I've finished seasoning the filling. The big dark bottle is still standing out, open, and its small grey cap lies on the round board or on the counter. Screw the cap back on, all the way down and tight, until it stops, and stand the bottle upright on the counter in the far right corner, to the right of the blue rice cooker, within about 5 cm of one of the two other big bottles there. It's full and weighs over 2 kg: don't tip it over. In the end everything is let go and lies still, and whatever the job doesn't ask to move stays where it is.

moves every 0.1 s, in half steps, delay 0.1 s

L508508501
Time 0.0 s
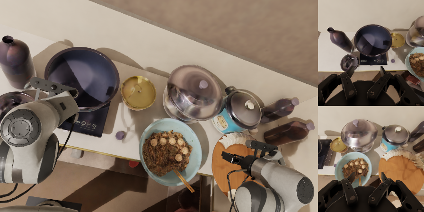C560 R656698296505589545599501486088e622650150 L480695322507588548599501484088e475649172

L516518501496500501500
L535536504492500501500
L548546508490500502500
L538536510
L536534508494500501493
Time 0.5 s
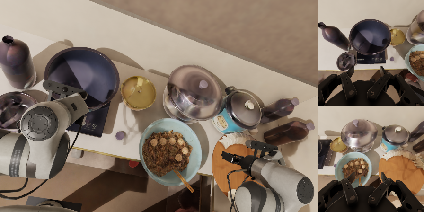C560 R656698296505589545599501486088e622650150 L486703322506590542599501484088e475645175

L539540504492500501493
L554554507490500502495
L536534508
L532532507494500501500
L539538504492500501500
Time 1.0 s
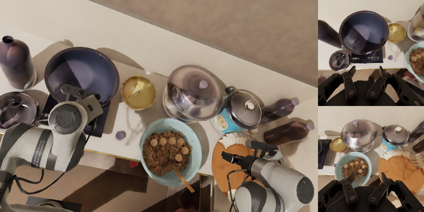C560 R656698296505589545599501486088e622650150 L496713324505593537599501484081e475639183

L556554507488502502500
L536532510494500499500
L532530507494500499500
L539538504492500501500
L556556507490500502500
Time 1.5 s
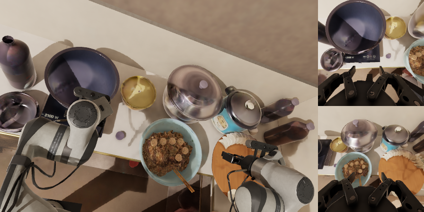C560 R656698296505589545599501486088e622650150 L505723324505596529599501483081e477632192

L538534512
L534528507494500501493
L539538502492500501493
L556554507488500502495
L536536512494500501500
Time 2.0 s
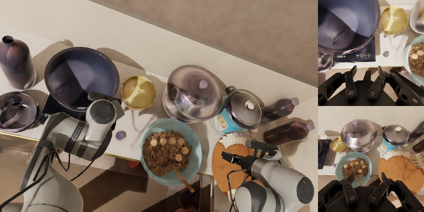C560 R656698296505589545599501486088e622650150 L516735325503598522598501483074e480626206

L534530509494500501500
L537536504492500501500
L554554507488502502500
L536536512494500501500
L532530509494500501500
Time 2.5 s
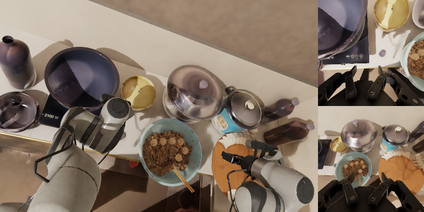C560 R656698296505589545599501486088e622650150 L527746327502599514598500482075e485623223

L537536504494500501500
L554556505490500502500
L536538510494500501500
L530532509494500501495
L536538508492500501495
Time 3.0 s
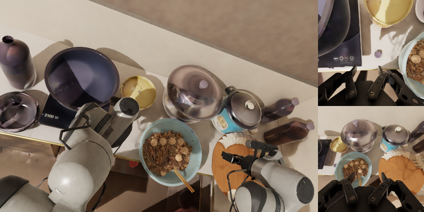C560 R656698296505589545599501486088e622650150 L536756328502600508598500482074e489623239

L552558508490500504500
L533538513
L520534513498500500500
L520544509496500501500
L530564511
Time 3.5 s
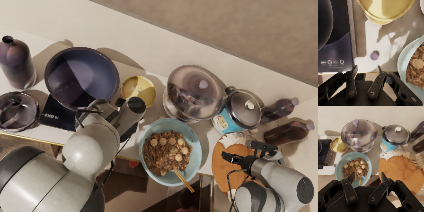C560 R656698296505589545599501486088e622650150 L544766329500600502598500481070e492626253

L524544512
L510526513500500500500
L504522510
L508534509
L510532509
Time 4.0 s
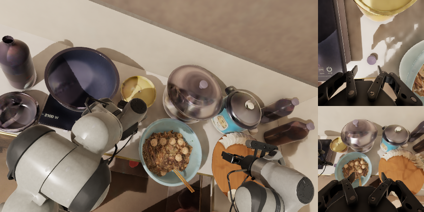C560 R656698296505589545599501486088e622650150 L548777331500600500598500481070e494630265

L505520507
L503512506
L503514506
L505516505
L505516505
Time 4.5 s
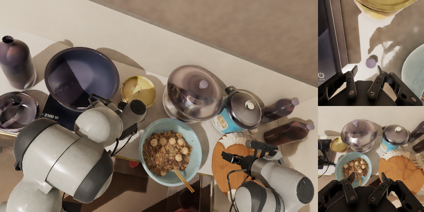C560 R656698296505589545599501486088e622650150 L549782332500600500598500481070e496633270

L505514505
L503508506
L501502504
hold
hold
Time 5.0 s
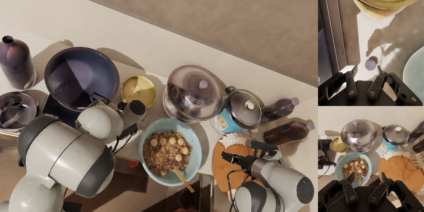C560 R656698296505589545599501486088e622650150 L549784333500600500598500482070e496635272

hold
L508514497
L515526491
L513524492
L506520499
L499516504
L504522499
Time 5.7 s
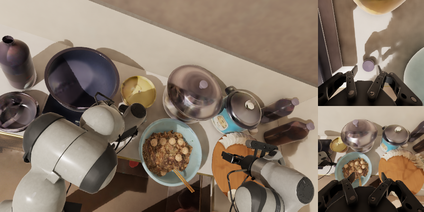C560 R656698296505589545599501486088e622650150 L551789332500600500598500481070e498637275

L506520499
L502514502
L500512502
L502516502
L502516502
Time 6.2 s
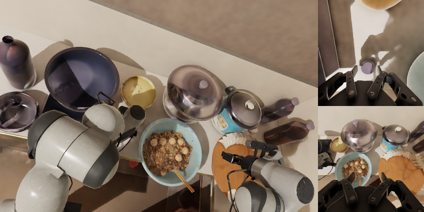C560 R656698296505589545599501486088e622650150 L551793331500600500598500481070e499639277

L500508502500500500460
L502502502500500500460
L502500502500500500460
L500500500500500500460
L500500500500500500460
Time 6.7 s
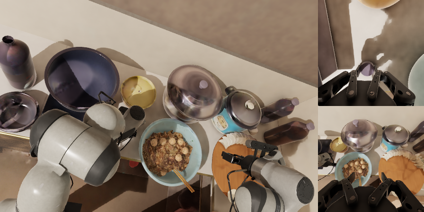C560 R656698296505589545599501486088e622650150 L552794332500600500598500481045e500640279

L500500500500500500460
L500500500500500500460
L500500500500500500460
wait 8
L500490498
L500480498
L497454494498496500490
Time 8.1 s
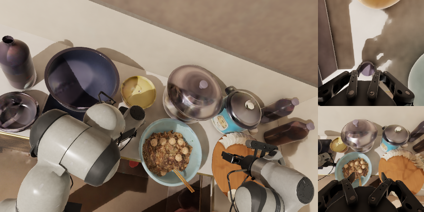C560 R656698296505589545599501486088e622650150 L552793332500600500598500481045e499639277

L495436493498494500490
L490412491500494500490
L488400490500492500490
L478392491498486500490
L471392497498482500490
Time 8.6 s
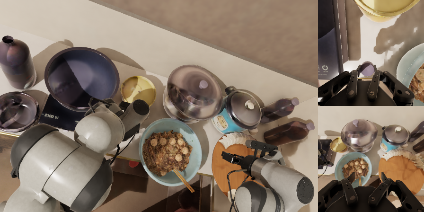C560 R656698296505589545599501486088e622650150 L550773331500600500599500489045e495630263

L460398505500476500490
L454402505500472500490
L445404511498468500490
L441406514498466498490
L438406518500464498490
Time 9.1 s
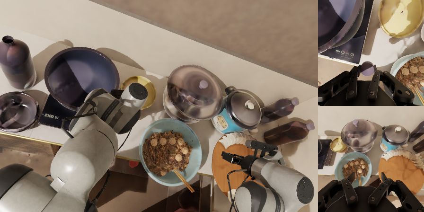C560 R656698296505589545599501486088e622650150 L538747333500600500599500515045e489623242

L440406516500464500490
L438414518498466500490
L437422525498466500490
L438446530498470498490
L444462529500474500490
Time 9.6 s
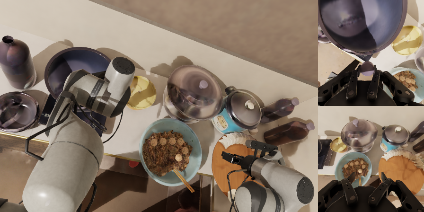C560 R656698296505589545599501486088e622650150 L521725340500600500589500546045e485622232

L452472526500476500490
L448480531500476500490
L445484535498476500490
L442488540498476500490
L465492524500486500490
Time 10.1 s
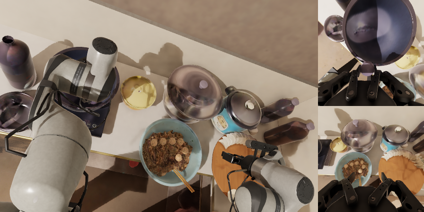C560 R656698296505589545599501486088e622650150 L507719348500600500575500566045e484622234

L465490524500486500490
L458492527500480500490
L438488543500476500490
L462494527498486500490
L468492526498486500490
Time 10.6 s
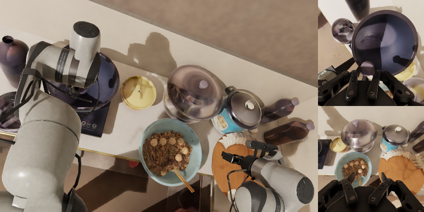C560 R656698296505589545599501486088e622650150 L494716356500600500563500578045e483622240

L458490529500478500490
L436488543500476500490
L462494527498486500490
L470492525498486500490
L458490529500478500490
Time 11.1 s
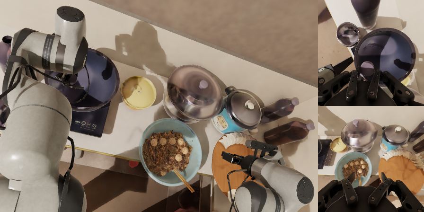C560 R656698296505589545599501486088e622650150 L484714363500600500549500587045e481623247

L436488541500476500490
L460494527500486500490
L470492527500486500490
L458488529500478500490
L436488541498476500490
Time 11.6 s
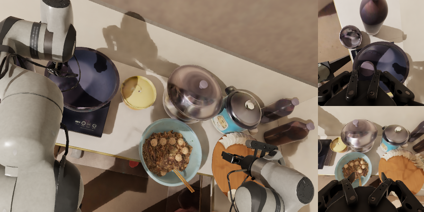C560 R656698296505589545599501486088e622650150 L472712371500600500532500595045e479625253

L460496529498486498490
L470492527500486500490
L459488531500480500490
L438486541500476500490
L460496529498486498490
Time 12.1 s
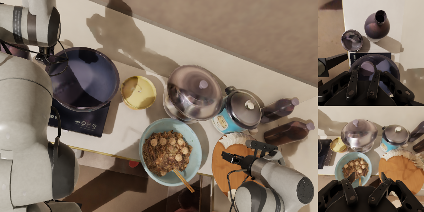C560 R656698296505589545599501486088e622650150 L459709379500600500514500599045e475627261

L470494527500486498490
L460486531500478500490
L438486541500474500490
L462494527498486498490
L468494528500486498490
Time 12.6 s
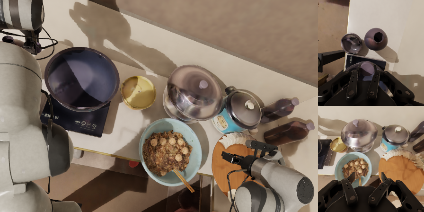C560 R656698296505589545599501486088e622650150 L446708387500600500495500600045e471632271

L462488530500482500490
L451488534500480500490
L468494526500486498490
L479494520500490498490
L480492515500490498490
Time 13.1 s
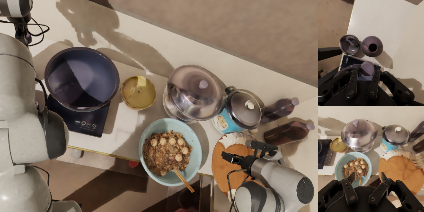C560 R656698296505589545599501486088e622650150 L437706394500600500481500598045e468638279

L479494518500492498490
L484498515500494500490
L489496510500494500490
L491496508
L489496508500496498490
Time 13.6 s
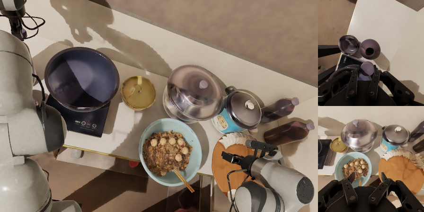C560 R656698296505589545599501486088e622650150 L432705397500600500474500597045e466641283

L489498510500496498490
L489498510500496498490
L495498507
hold
hold
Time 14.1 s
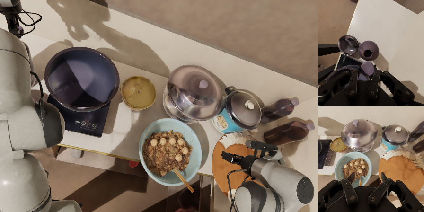C560 R656698296505589545599501486088e622650150 L429705399500600499471501596045e464644285

hold
hold
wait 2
L491506497
L481512495
L464524488
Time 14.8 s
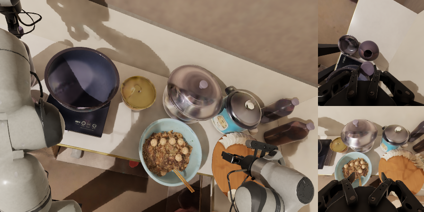C560 R656698296505589545599501486088e622650150 L429705398500600499471501596045e464644285

L457530487
L472522490
L483518493
L487518494
L485520492
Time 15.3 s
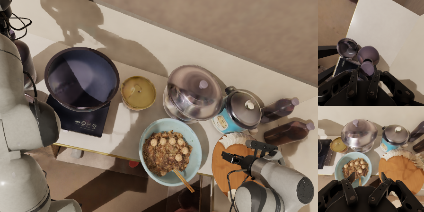C560 R656698296505589545599501486088e622650150 L421711396501600499471501596045e462644285

L493518497
L502516500
L504514499
L500514500
L500512500
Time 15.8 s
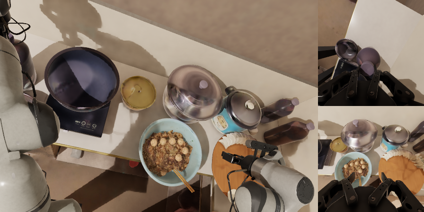C560 R656698296505589545599501486088e622650150 L420716395501600499471501596045e462644284

L500514500
L500512500
L500516498
L500520498
L500520498
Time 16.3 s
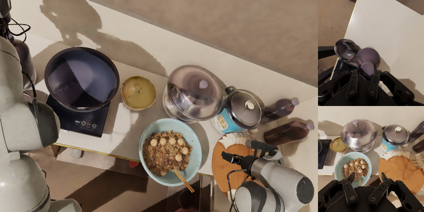C560 R656698296505589545599501486088e622650150 L420717396500600500471500596045e462644284

L502520498
L502520498
L500520498
L500520498
L500520498
L500520498
L500520498
L500520498
L500520498
L500520498
L500520498
L500520498
L500514498498516500490
L500510498498532500490
L500514498498538500490
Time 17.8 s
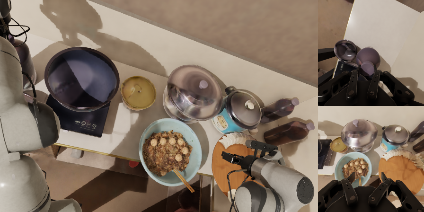C560 R656698296505589545599501486088e622650150 L420717396500600500479500598045e462643284

L500520498500538500490
L498518498500560500490
L500518498500584500490
L500518498498592500490
L498518498498590500490
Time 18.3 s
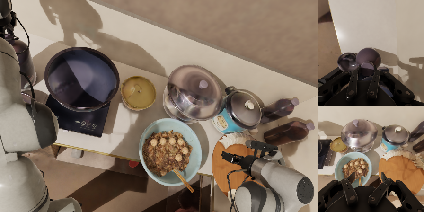C560 R656698296505589545599501486088e622650150 L420717396500600500536500593045e461643284

L498518498498590500490
L498514498500590500490
L498510498500590500490
L499506496500590500490
L499506496500590500490
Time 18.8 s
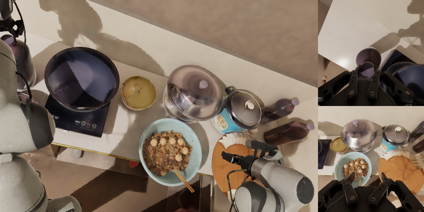C560 R656698296505589545599501486088e622650150 L420718396500600500594500533045e459643283

L498506498500590500490
L498506498500590502490
L498506498500590502490
L499506496500590500490
L497506496500592500490
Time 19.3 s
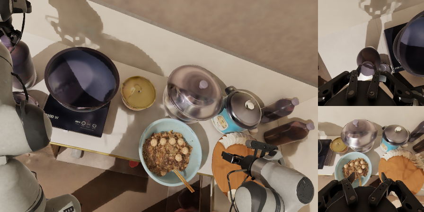C560 R656698296505589545599501486088e622650150 L420718396500600500587500450045e458643282

L496506499500592500490
L500506498500590500490
L500506500500590500490
L500506500500590500490
L500506500502552500490
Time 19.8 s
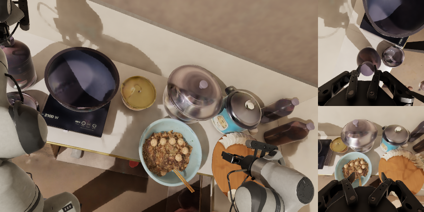C560 R656698296505589545599501486088e622650150 L420718395500600499518499402045e456642280

L500506500502512500490
L500506500
L502506502
L502506502
L502506502
L502506500
L502506500
L502506500
L502506500
L502506500
L502506500
L502506500
L502496500
L502486500
L502460500
L502432500
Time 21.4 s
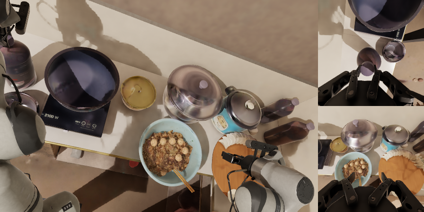C560 R656698296505589545599501486088e622650150 L420718395501600499504499400045e455642280

L500404502
L500388500
L500398498
L500408488
L503410479
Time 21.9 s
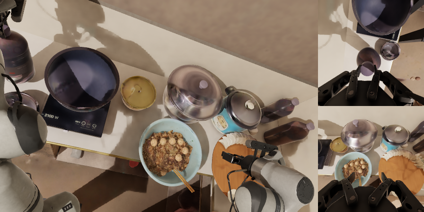C560 R656698296505589545599501486088e622650150 L420702394501600499505499400045e456642280

L501418480
L504426463
L508438448
L506450450
L509460444
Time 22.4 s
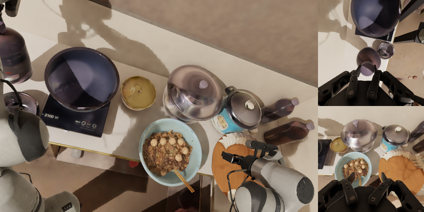C560 R656698296505589545599501486088e622650150 L421689386501600499505499400045e458637274

L510472440
L513476431
L518472424
L520474426
L521478432
